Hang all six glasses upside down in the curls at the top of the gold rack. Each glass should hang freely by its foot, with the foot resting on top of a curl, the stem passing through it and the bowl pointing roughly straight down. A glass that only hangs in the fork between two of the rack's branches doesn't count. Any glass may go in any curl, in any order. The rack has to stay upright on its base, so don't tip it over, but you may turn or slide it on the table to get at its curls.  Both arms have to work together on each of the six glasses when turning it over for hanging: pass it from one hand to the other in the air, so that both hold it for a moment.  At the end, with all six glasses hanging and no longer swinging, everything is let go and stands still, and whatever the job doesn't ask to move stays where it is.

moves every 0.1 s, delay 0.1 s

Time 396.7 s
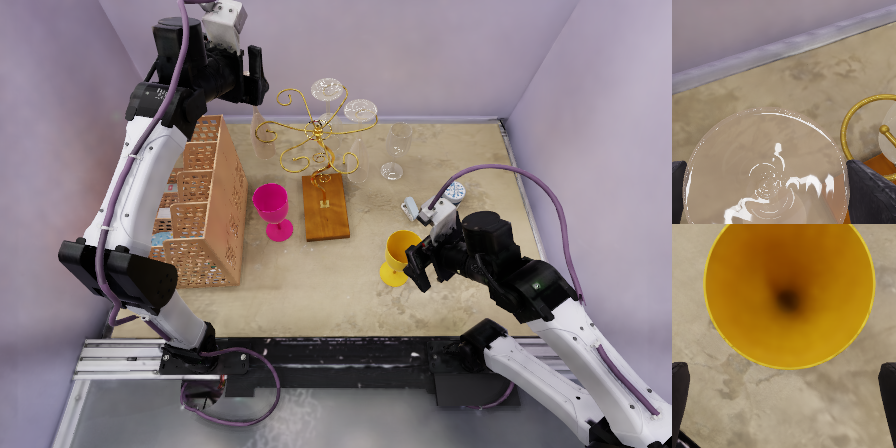C561 R545670325449565557575501566087 L458617400532535588594500466070

R496523509503501502500 L528498483499498498490
R494521512503501502500 L524505486497497499490
R490515514503501502500 L521508488496496499490
R488511516503501502500 L519509488496496499490
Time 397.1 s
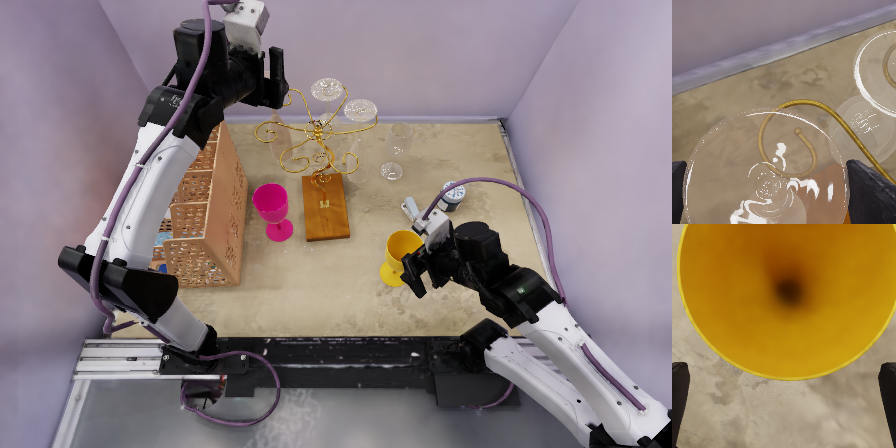C561 R545679326450566556575501566087 L469614395534533588593500464070

R487506518503501502500 L519508495496496500490
R487505518503502502500 L520506502497496500490
R487501518504502502500 L518505509497497501490
R486497518504502502500 L518505516497497501490
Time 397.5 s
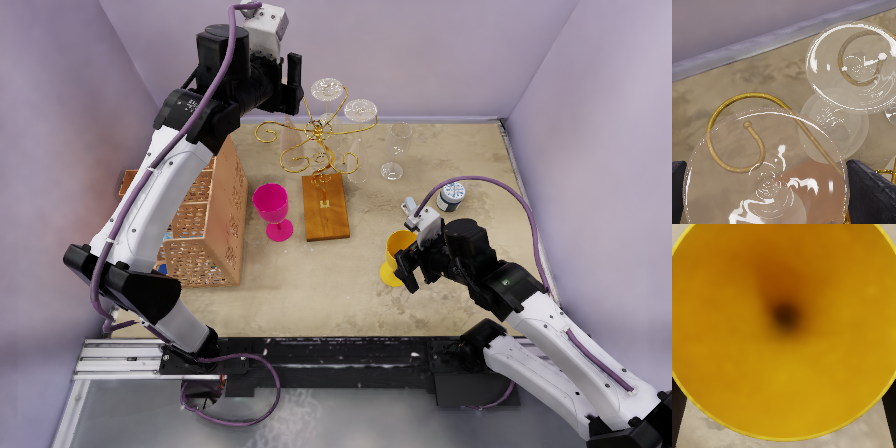C561 R542683329450566556575501566087 L476614392533534588593500464070

R486492519505502503500 L513508520497497502490
R486489520505501503500 L510511521496497504490
R486486519505501504500 L502511522497498504490
R486484519506501504500 L495509523497499504490
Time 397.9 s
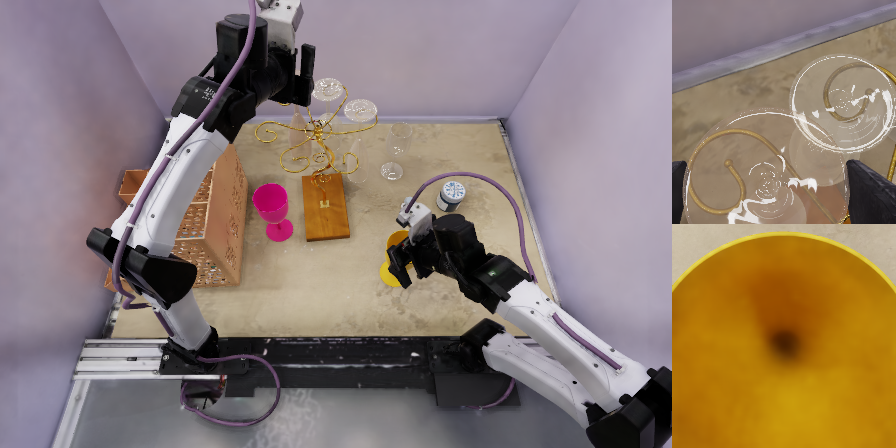C561 R539685333451567556575501566087 L481614398532535588594501466070

R488482516506501504500 L493509521497500503490
R490483512506501504500 L493508520498501502490
R493486508505501503479 L492509519
R495490506504501502479 L494511516497502501490
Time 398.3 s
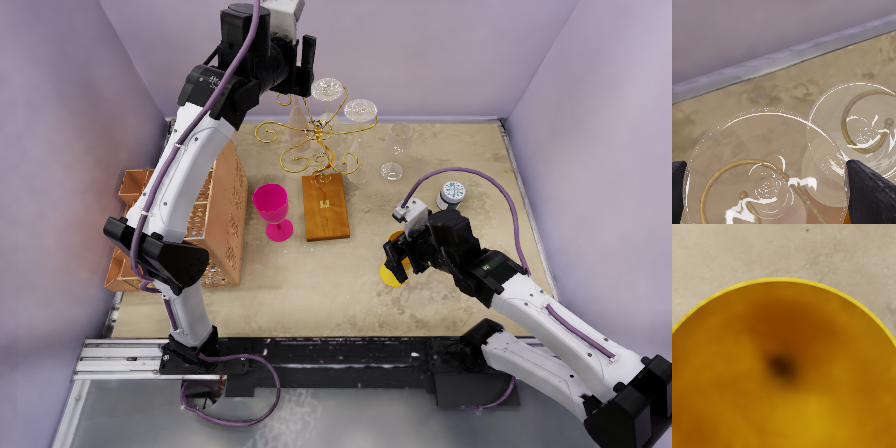C561 R538684335450566556575501566084 L480614403530535589594502467070

R497493504503501502485 L494508516498502500490
R498495503502500501486 L492506515499502500490
R498489503502500501486 L489505511500501499490
R498482503502500501486 L486504507
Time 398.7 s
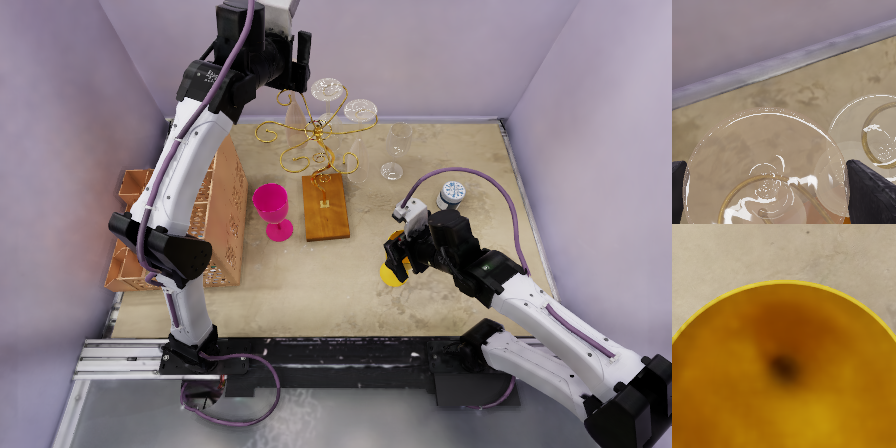C561 R538684335450566556575501566081 L478614406531535588594501466070

R498472503 L485504504
R499463503 L484504501501501499490
R499460503 L486497495502502499490
R500462501 L488490491504502498490
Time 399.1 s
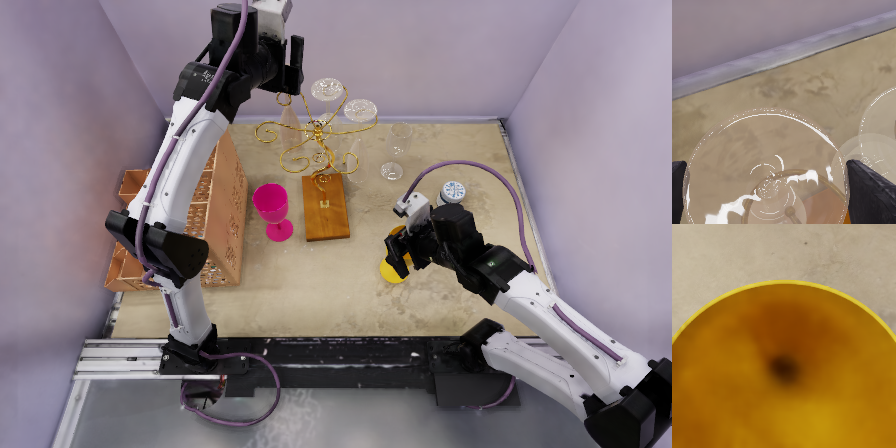C561 R537678336449565557575501566081 L474619408530539587595501467070

R500465499500501501490 L492485488505502497490
R499466498 L495488487505502497490
R497466497498502503490 L500494487504501498490
R495466497498504506490 L505498488503500498490
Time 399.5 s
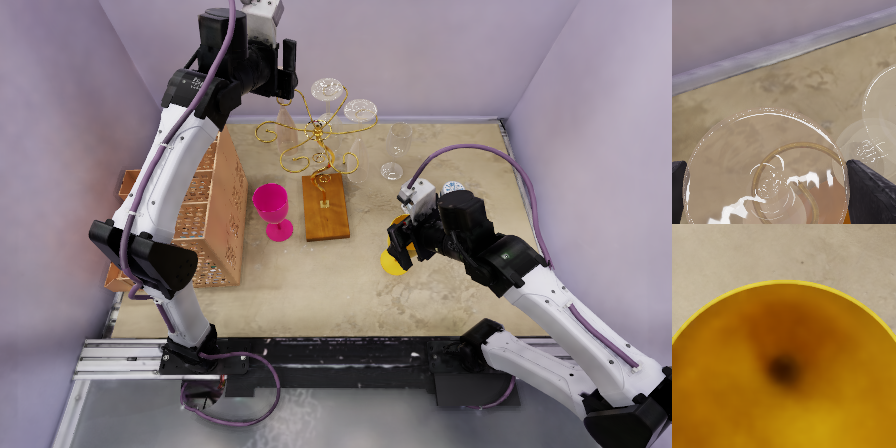C561 R537667336449563558575501566081 L472617403531537588594500467070

R492468496497505509490 L507501490502499497490
R489470496497506511490 L507503491501499497490
R487473496497506512490 L505508495501499498490
R487475497498506512490 L502511500
